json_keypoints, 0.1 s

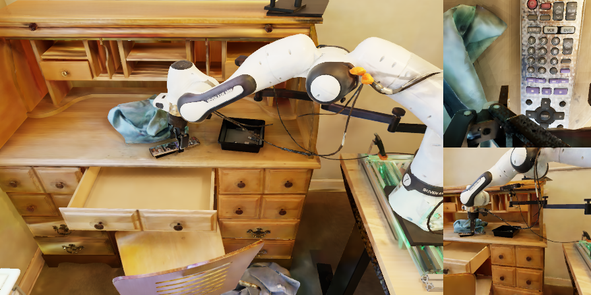R 772 -281 24, 16 -6 -99, -51 85 -13, 78. Camera 557 660 788, 3 -77 -63, -100 -4 0
{"arm": {"points": [753.2, -273.5, 142.6, 797.2, -322.4, 30.8, 747.3, -239.0, 17.7]}}

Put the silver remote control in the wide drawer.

{"arm": {"points": [755.9, -273.6, 136.8, 799.0, -321.1, 25.0, 751.0, -241.4, 12.1]}}
